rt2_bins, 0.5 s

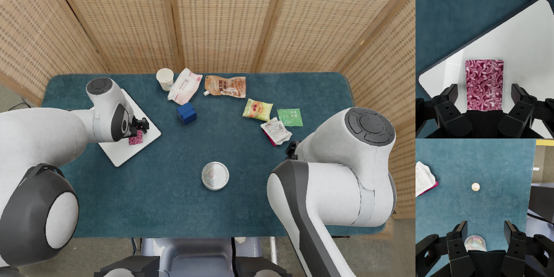R 347 -269 262, 0 0 -100, -100 -4 0, 53. L 560 259 29, -1 0 -100, -17 98 1, 77. Camera 212 -34 882, 36 -1 -93, 1 -100 1

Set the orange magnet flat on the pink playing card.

0 148 101 27 127 128 141 117 125 177 196 128 128 127 0
